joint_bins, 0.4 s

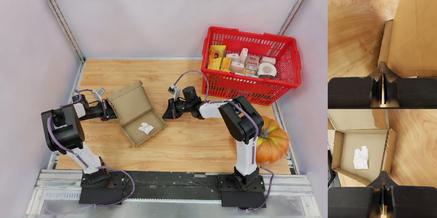R joints 33 116 60 18 -40 19, 316 41 46, 15 86 -48, 62 -46 -63, 0. L joints 21 99 46 -20 64 8, 304 263 75, 45 -79 -42, -20 -55 81, 0. Camera -164 17 952, 50 3 -87, 3 -100 -2

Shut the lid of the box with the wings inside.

129 128 128 129 129 129 0 134 135 115 152 131 113 0
